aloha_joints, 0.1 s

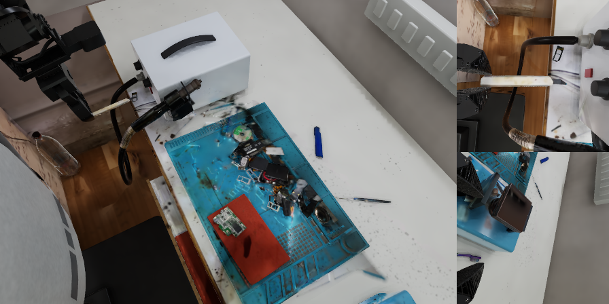R joints 5 -7 -46 -128 31 47 93, 372 -434 190, 73 35 -59, 40 -91 -4, 92. L joints -101 126 -127 -141 110 56 45, 134 378 73, 13 -1 -99, 5 -100 1, 16. Camera 219 -189 710, 23 43 -87, 89 -46 0
[-1.757, 2.205, -2.209, -2.460, 1.916, 0.980, 0.785, 0.18, 0.081, -0.125, -0.807, -2.242, 0.533, 0.823, 1.626, 1.00]

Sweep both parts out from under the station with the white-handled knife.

[-1.734, 2.244, -1.983, -2.420, 1.677, 1.224, 0.401, 0.00, 0.081, -0.125, -0.807, -2.242, 0.533, 0.823, 1.626, 1.00]
